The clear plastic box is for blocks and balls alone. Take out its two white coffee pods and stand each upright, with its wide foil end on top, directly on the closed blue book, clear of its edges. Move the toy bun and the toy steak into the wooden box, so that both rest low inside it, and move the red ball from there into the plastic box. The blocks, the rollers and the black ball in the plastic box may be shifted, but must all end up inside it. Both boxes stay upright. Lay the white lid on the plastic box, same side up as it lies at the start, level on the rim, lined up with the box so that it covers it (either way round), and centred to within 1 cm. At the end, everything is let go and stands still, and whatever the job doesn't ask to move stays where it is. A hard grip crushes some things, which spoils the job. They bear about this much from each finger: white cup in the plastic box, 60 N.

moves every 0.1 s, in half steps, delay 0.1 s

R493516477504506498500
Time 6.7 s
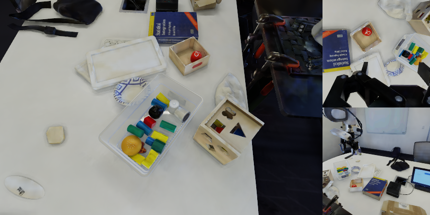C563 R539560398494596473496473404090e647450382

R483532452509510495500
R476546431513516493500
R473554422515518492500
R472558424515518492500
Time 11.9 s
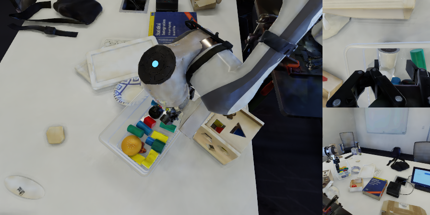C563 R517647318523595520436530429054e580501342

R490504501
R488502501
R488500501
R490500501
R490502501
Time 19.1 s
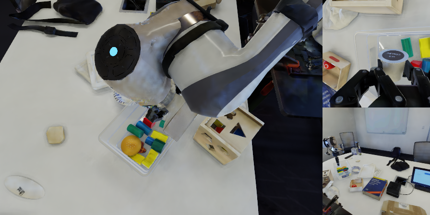C563 R508627314526593527439537430043e583499340

R513496562484530496490
R517492582480540496490
R521488595476546495490
R525486597476548495490
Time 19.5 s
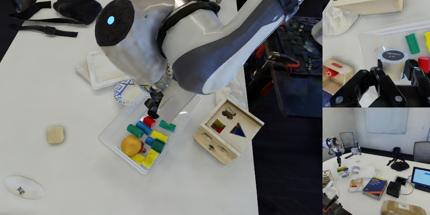C563 R509627324531594515428533439043e582495346

R523486565482534496490
R526488557482532496490
R526488555480536496490
R522492537484526496490
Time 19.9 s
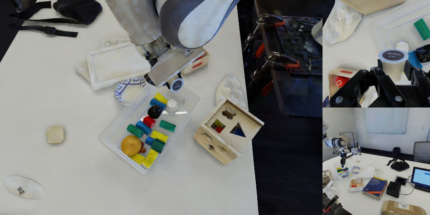C563 R511626336534594500417529452043e582489356

R520492551482530496490
R522490559478536496490
R517492542482528498490
R518490554480530498490
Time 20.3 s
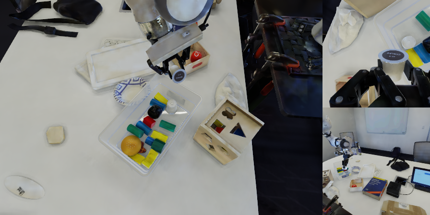C563 R513625346534593486411528464043e582486363

R518490558478534500490
R514490538482528500490
R514490550480530500490
R516490556478536502490
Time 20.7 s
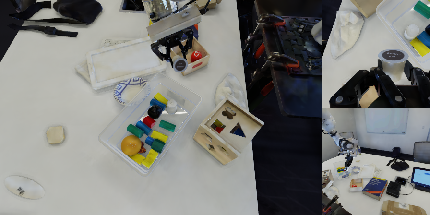C563 R515625356531591473406525476043e583483370

R512492538482526502490
R513492550481530504490
R512492554479534506490
R513494564475540507490
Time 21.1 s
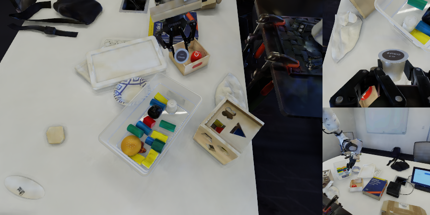C563 R517625365524588460403522490043e585481378

R516494576473544509490
R515494580471544511490
R515494580472544513490
R512494576472544517490
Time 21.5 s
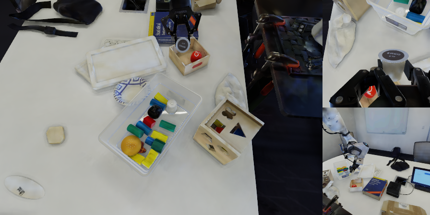C563 R520625379509583445402517510043e587480388

R510496574474542517490
R508496571474542519490
R506498571475542521490
R504498569475542523490
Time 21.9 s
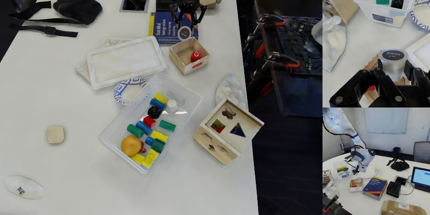C563 R523626393487575436406510531043e591479399

R504500569475540525490
R503502567473540525490
R501504566473538527490
R498508568471538527490
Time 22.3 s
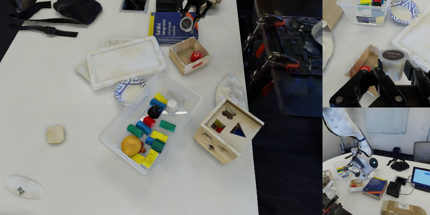C563 R525626406463566434414503551043e595480409

R498510570471538527490
R496512572473540529490
R494512574473540529490
R494510574473540529490
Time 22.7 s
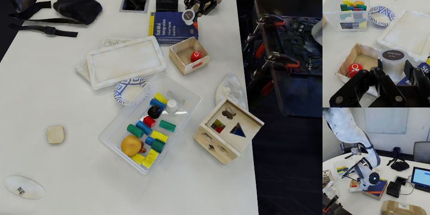C563 R528627418442552438427499568043e599484419

R493510576473540529490
R489526577473538529490
R487542577475536529490
R482570554479524522490
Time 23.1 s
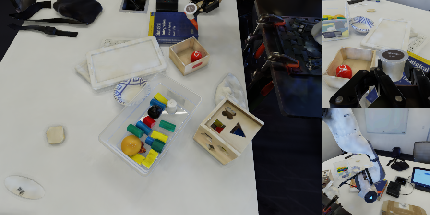C563 R530628428426540446441499581043e602490428

R479590530486514517490
R473584511491506511490
R468576500493502509490
R466564500493500507490
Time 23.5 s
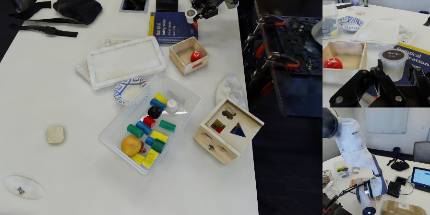C563 R532641433419533451448499585043e603502436

R469550505493500507490
R473542507493500507490
R477528505493500507490
R477516503493500507490
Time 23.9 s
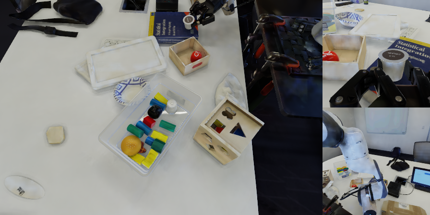C563 R531646433419533451448499585043e601508437

R479508504493500505490
R479504504495500506490
R482504502495500506529
R482504502493500505529
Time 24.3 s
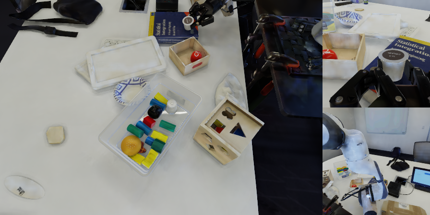C563 R530647433419532451448499585043e601511438

R486504500493500505529
R490504501494500503522
R500482504496500502512
R506458505
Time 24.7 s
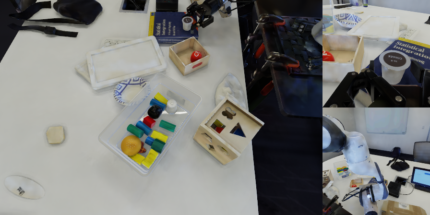C563 R528648433418529451448499586072e601512438

R511424505
R517396506
R522388500
R525392495499498494500
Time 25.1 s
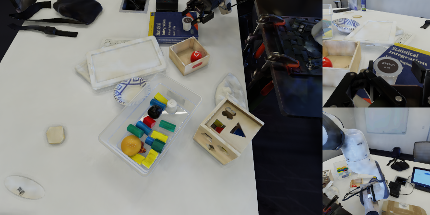C563 R527639436417527451449498586072e603507438

R525420489499498494500
R526448483499498494500
R524470481499498494500
R524482483499498492500
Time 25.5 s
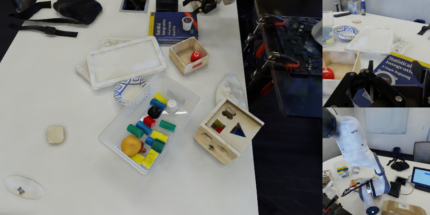C563 R528631437417527451449498586072e605500436

R522484484499498494500
R519484488499498494500
R517484492499498494500
R511486495
